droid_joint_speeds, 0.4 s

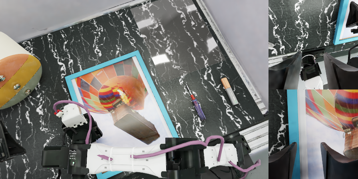R joints 70 138 120 -58 46 60, 273 136 62, 74 -9 -67, 0 -99 13, 44. L joints 14 91 93 -88 16 12, 249 328 200, 12 -26 -96, 0 -97 26, 41. Camera 142 2 757, 27 -10 -96, -35 -94 0

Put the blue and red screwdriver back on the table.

[-0.11, -0.54, -0.67, 0.19, -0.10, -0.11, 0.48, 0.00, 0.00, 0.00, 0.09, 0.01, -0.08, 0.54]
